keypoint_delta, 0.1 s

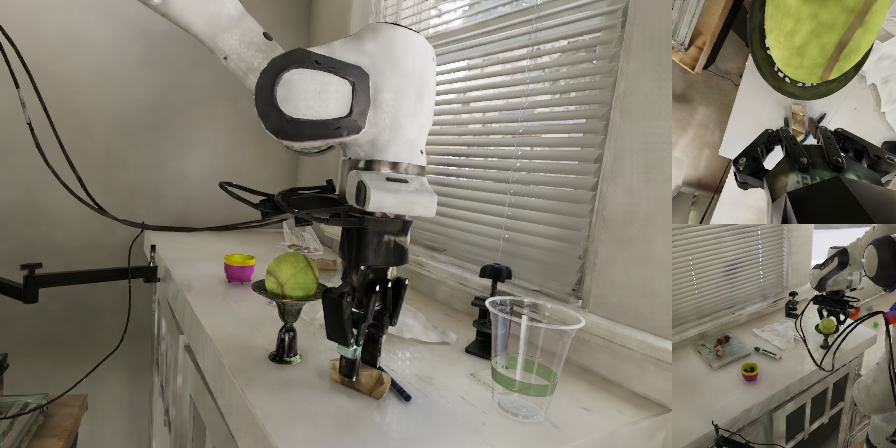R 46 213 472, -2 100 -2, 59 2 81, 40. Camera 241, 1 13 99, 100 -9 0

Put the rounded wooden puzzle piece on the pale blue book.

R495502501500500497504499506
